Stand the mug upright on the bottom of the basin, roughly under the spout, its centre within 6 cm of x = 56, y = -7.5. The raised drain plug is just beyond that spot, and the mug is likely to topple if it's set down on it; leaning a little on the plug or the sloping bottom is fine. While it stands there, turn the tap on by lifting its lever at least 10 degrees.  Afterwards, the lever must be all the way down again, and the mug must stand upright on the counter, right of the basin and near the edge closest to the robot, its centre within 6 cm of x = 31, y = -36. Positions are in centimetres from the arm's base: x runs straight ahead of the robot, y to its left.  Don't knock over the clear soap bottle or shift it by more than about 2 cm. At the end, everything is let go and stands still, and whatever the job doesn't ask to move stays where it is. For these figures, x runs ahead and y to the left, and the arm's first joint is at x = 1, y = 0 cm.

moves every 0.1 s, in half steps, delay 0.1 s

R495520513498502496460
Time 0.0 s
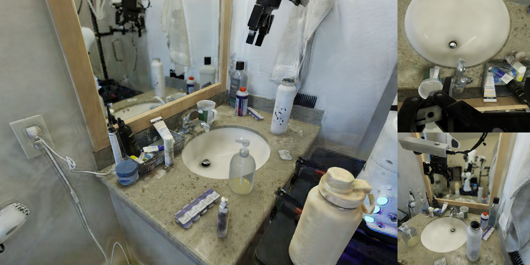C530 R546521439475597495448482417088e632442346

R487540527498504494460
R479558548500508494460
R471566566502510495468
R469558567502510495477
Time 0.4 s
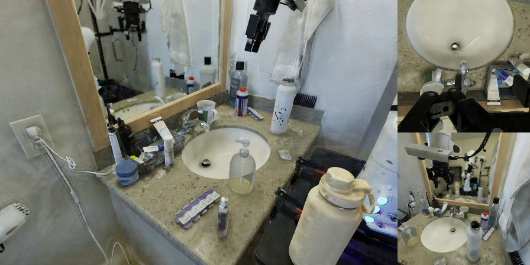C530 R545527442477597495446483417060e628441348

R466554570501512497486
R463552574502514499500
R461552574504514498500
R460556577504514498500
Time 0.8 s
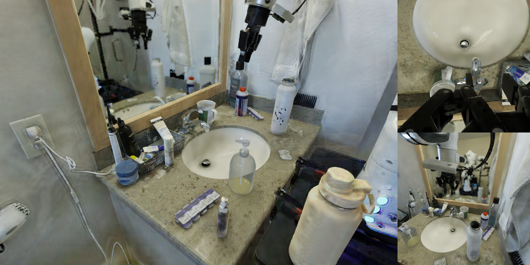C530 R541536451479598497442485420041e619441356

R459558580504514498500
R459558580504514498500
R459560580504514498500
R457560580504516498500
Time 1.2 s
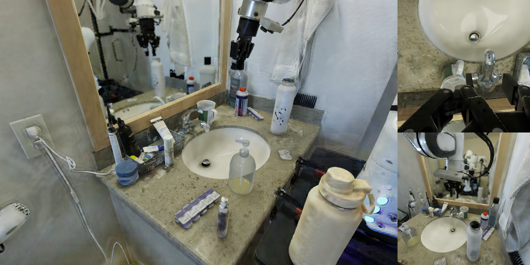C530 R537543459480598500438487423041e611442363

R459558580504516498500
R458558582504514498500
R458560582504514500500
R460558581504514500500
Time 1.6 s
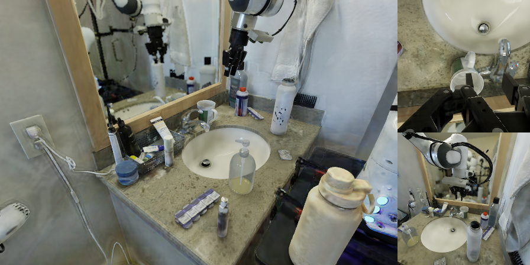C530 R532552469481598503433489426041e600445371

R460562581506516498500
R463562582506516498500
R464560580504514498500
R467566578502516499500
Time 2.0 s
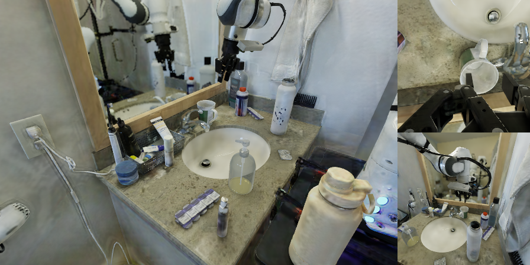C530 R527561479483598506429492430041e591451378

R470572575502518499500
R476562562503516501500
R476562553501512502500
R476556542501510502500
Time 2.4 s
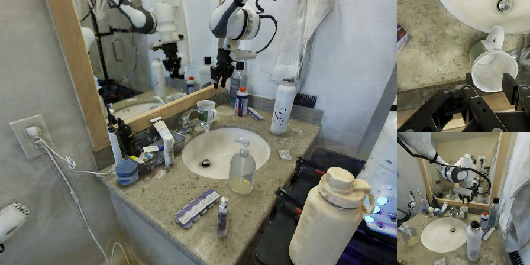C530 R523572489485598508424494435041e582459386

R478550537501510502500
R482534529502508504500
R484532524502506504500
R486528519500506504500
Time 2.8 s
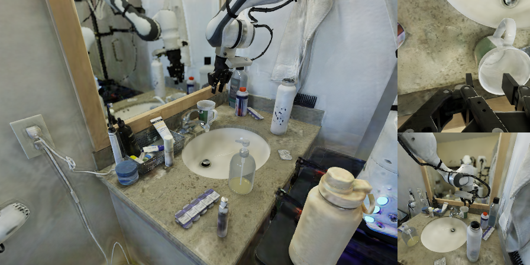C530 R521579493486599509423495437041e578464390

R487526516500506504500
R486524514500504504500
R488522513
R488522513
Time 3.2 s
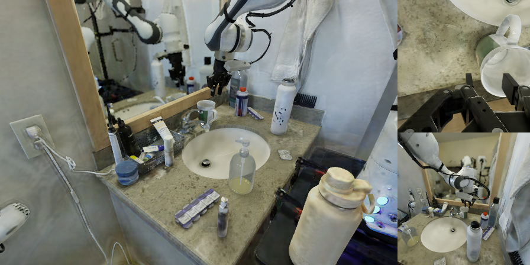C530 R520582494486599509422494438041e576466392

R490522513
R489522511
R491516510
R492510508
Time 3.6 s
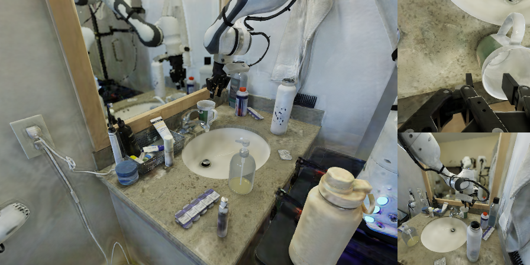C530 R520586494486599509422494438041e575468393

R492506508
R494502507
R494502507
R494502507
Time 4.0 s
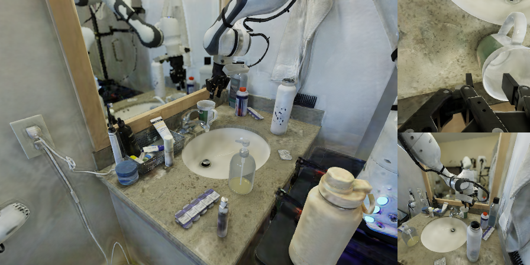C530 R519586495485599509422494438041e575469394

R496504506
R497504503
hold
hold
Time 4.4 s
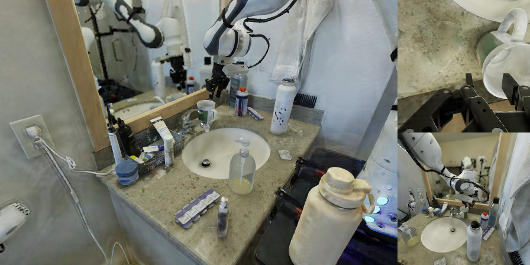C530 R519587495484598509421493439041e575469394

hold
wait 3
R500518500
R499538498499500498500
R496550500
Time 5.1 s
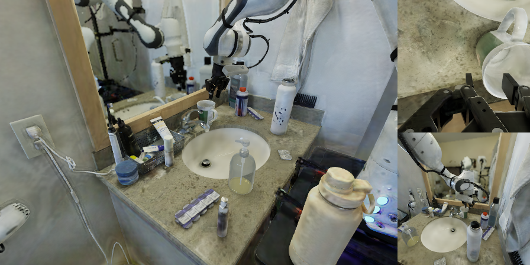C530 R518587495484598509421493439041e575470395

R492556501
R491548504
R492538508
R492526508
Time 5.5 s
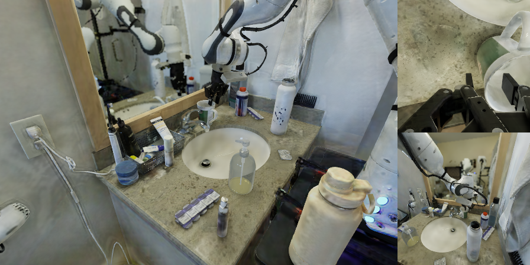C530 R518595495485598509421493439041e573473396

R494518507
R496510506
R497504503
R499502503501500502460
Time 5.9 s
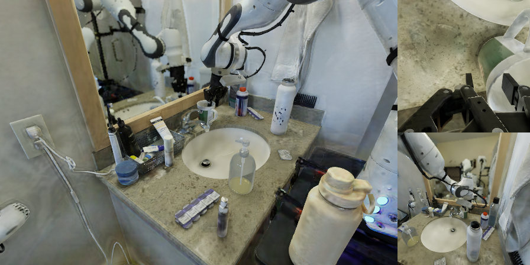C530 R517598495485598509421493439041e572475398

R499500503501500502460
R498500501501500502462
R500500500500500500471
R500500500500500500481
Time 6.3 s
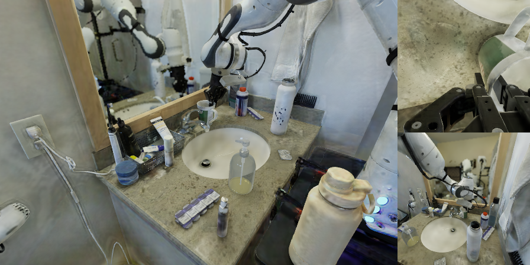C530 R517598496484598509421493439015e572476398

R500500500500500500490
R502500499500500500492
R502500499500500500492
R502500499500500500492
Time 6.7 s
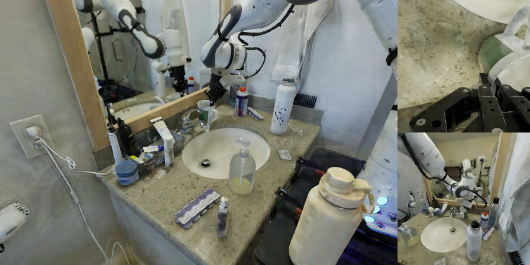C530 R517598496484598509421493439008e572476398

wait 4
R515484483497500499492
R528468467496502500492
R546462444495502498492
R561456423492502497492
R563452418492500497492
R568452413
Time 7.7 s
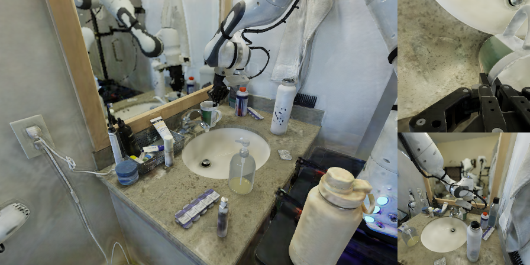C530 R521598491485599507420492440008e574472396

R570456408
R568460409502498499492
R571468406
R571474406502498499492
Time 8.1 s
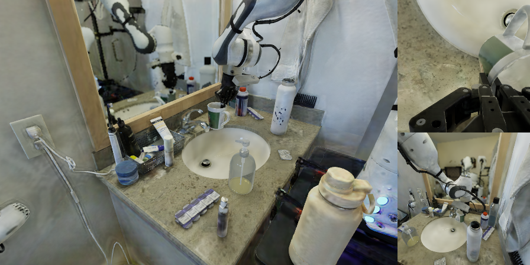C530 R530595481485599505421491440008e580463391

R571478406
R563490407502496499492
R557502407
R542502422502498499492
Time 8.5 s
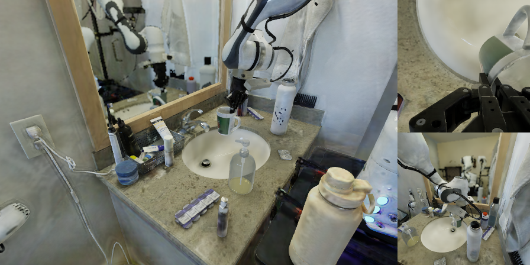C530 R540597469487599505421492439008e584457386

R520518429503498501492
R501530435505498502492
R493528447506498504492
R483540453505498502492
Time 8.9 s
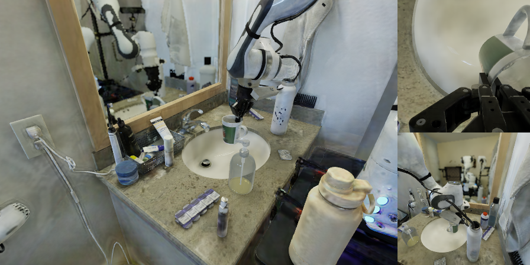C530 R544603459487599506422494437008e585456384

R474552463503500503492
R471554473503500503492
R466562481504500505492
R463568489504500505492
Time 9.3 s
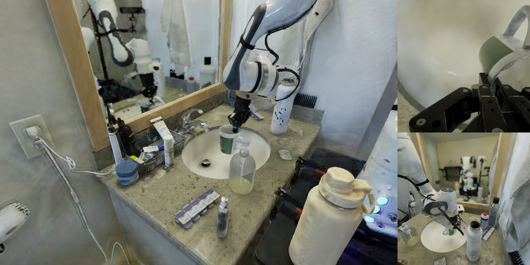C530 R540612452486599507423494436008e581459386

R467552498504500505492
R464554508
R466552516
R468542517
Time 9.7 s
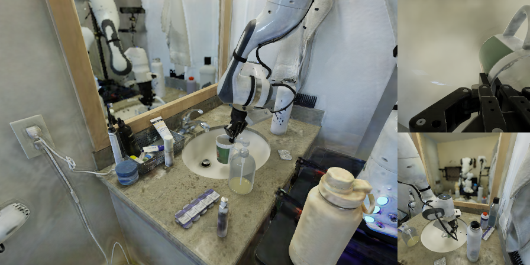C530 R537622449485599508424494436008e577466392

R472540520
R473536520
R475530519
R479518517
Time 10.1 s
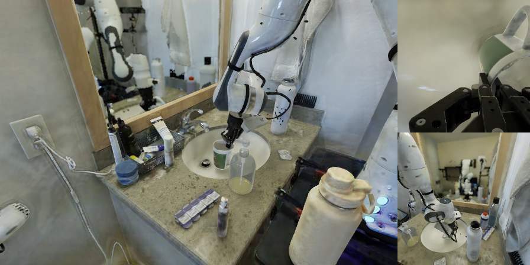C530 R534629449485599508424494436008e574471396

R483514516
R485510515
R485510515
R486508514
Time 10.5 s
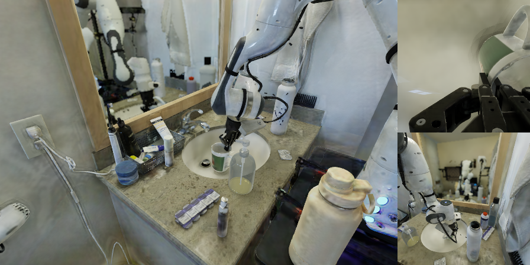C530 R532633450485599508424494436008e573475398

R488508513
R490510513
R490508513
R492504512
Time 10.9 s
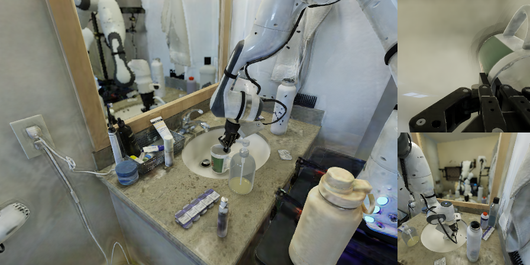C530 R532635450485599508424494436008e572477399

R494500511
R496500510
R496500510
R495500509
R497500508
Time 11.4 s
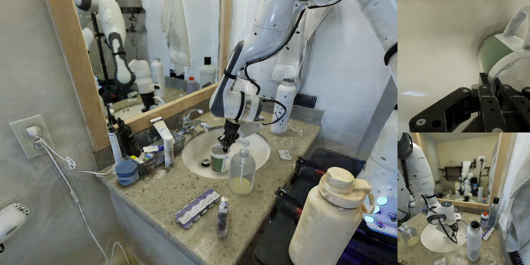C530 R531635451484598508424493436008e572478400

R498500505
hold
hold
hold
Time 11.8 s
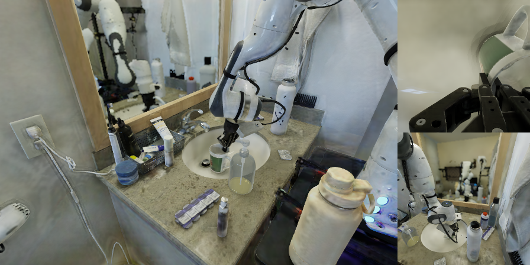C530 R530635452484598509423493436008e572478400

hold
R502500499500500500534
R502500499500500500534
R502500499500500500532
R502502499500500500523
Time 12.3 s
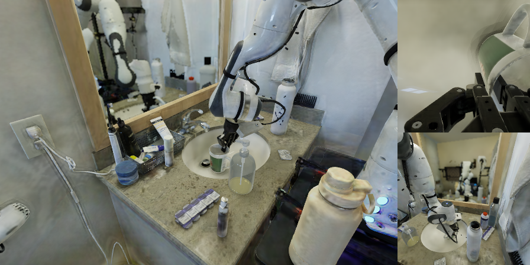C530 R530635452484598509423493436023e572478400

R501502497500500500515
R501502497500500500506
hold
hold
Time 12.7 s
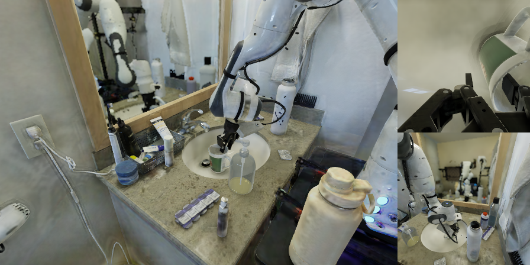C530 R531635452484598509423493436042e573478400

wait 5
R507468495
R511436491503500501500
R517400482
R523370473
R515358457
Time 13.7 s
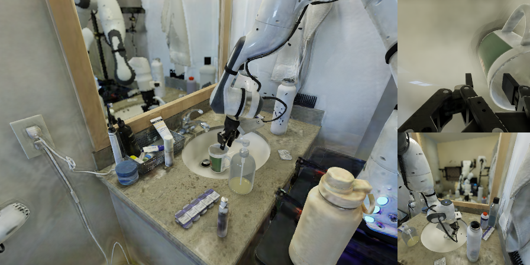C530 R531629453483598511424494436042e574474398

R503354438498498501500
R477364440505490507461
R459374448513482512461
R440388471522478517464
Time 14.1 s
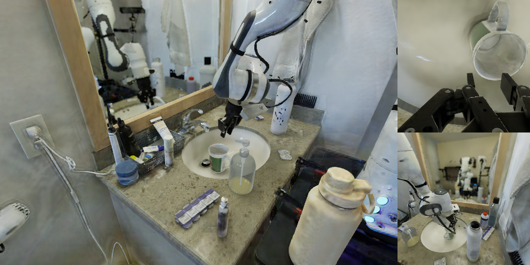C530 R528611449480597515426495433034e579461386

R425394496530474520474
R423420519525478518483
R426442535519482514493
R436464539513488510500
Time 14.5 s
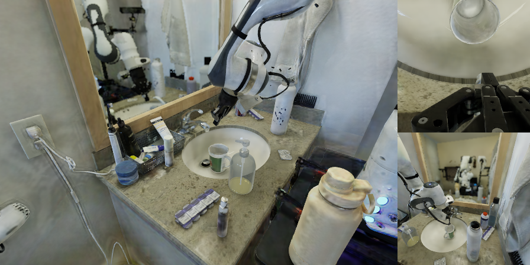C530 R517597448469592524435498424002e584456383

R439484540509492505500
R439504540
R444510538501496497497
R446510533
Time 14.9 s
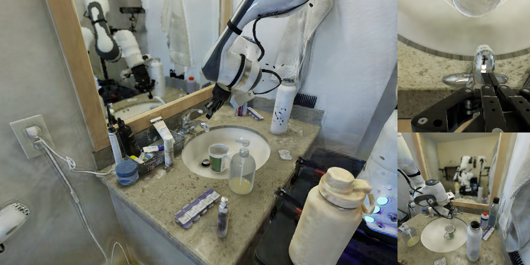C530 R509593454465589528438500422003e583457384

R452498526
R456486520
R464478517
R464470517
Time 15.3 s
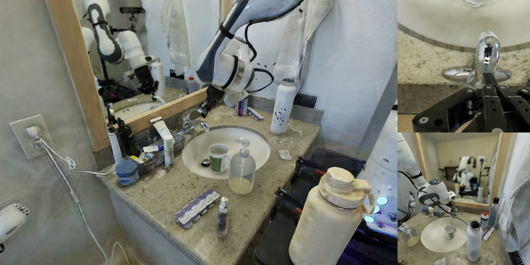C530 R505593457466590528439502421000e579459383

R465470514
R470472510496502500500
R476478505
R481482501
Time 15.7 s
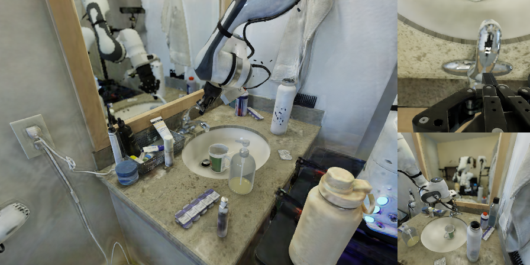C530 R502591460466590528439502421000e577459381

R492462492
R502442484
R502418484497500503500
R504402483
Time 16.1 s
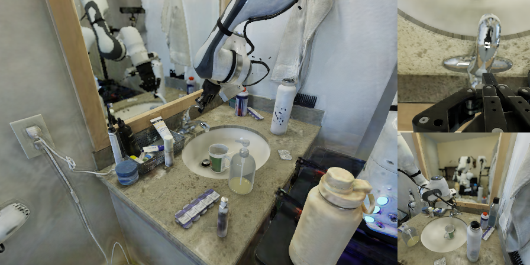C530 R501588460467590528439502421000e577458379

R496406491
R487414501
R475450508
R469482513495502498500
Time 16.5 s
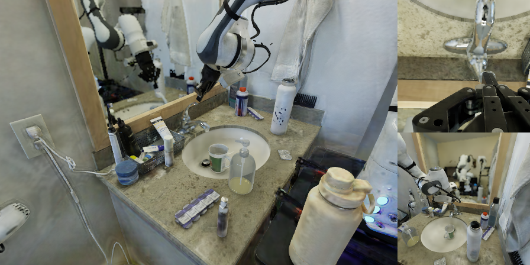C530 R499575461465589528439501421000e581453374

R467504516496502495500
R469514519496502495500
R470518521496502495500
R473516520
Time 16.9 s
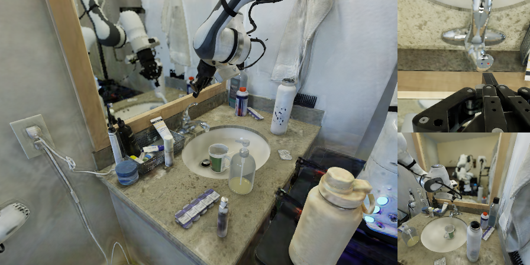C530 R496572463465589527439500421000e580454374

R477514518
R480512515
R482510514
R481510512
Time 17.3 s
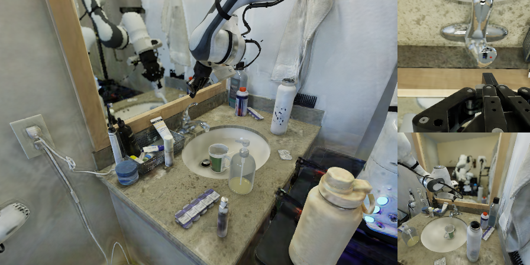C530 R492574466465590527439500421000e577456376

R483510511
R489510509
R493508505
R497508503
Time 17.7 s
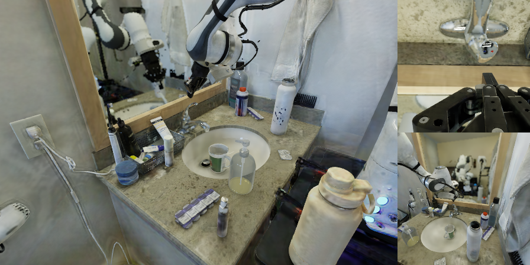C530 R490574468465590527439500421000e576458377

R500506500
R500506500
R502506499
R500504500
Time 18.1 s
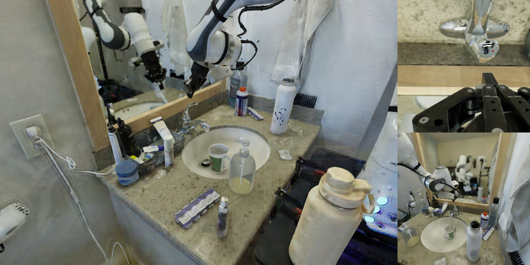C530 R490575468465590527439500421000e575458377

hold
hold
hold
hold
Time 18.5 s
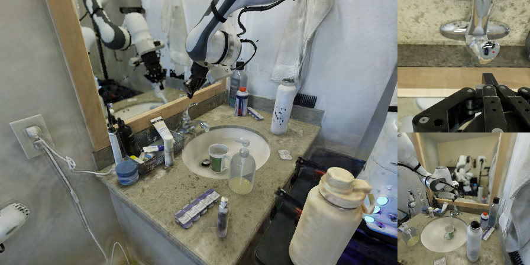C530 R490575468466591526438500421000e575458377

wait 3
R505518496
R508538492499500498500
R514548488
R519550483
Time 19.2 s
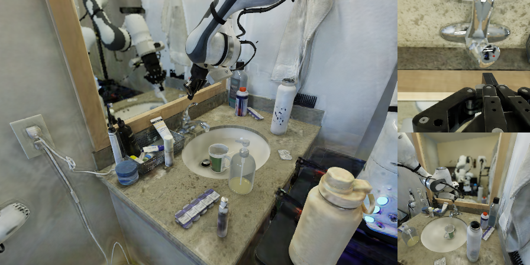C530 R490578467468591525438500421000e574459377

R524540479
R531532476
R532526478
R535522475
